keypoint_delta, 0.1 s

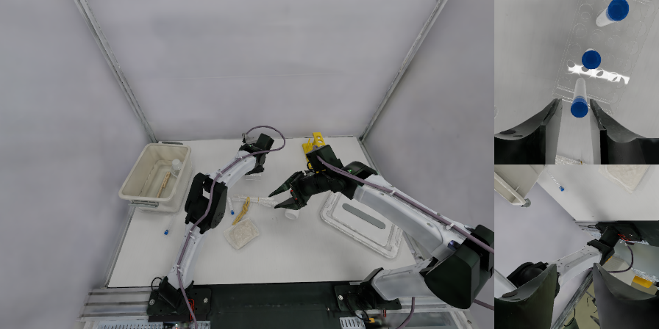R 83 571 321, -70 70 14, 46 59 -66, 33. L 6 736 570, -16 79 60, 97 2 23, 25. Camera 802, -1 77 63, 100 2 0

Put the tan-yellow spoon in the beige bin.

R500500500498497503502503497 L501473500505498504496499501
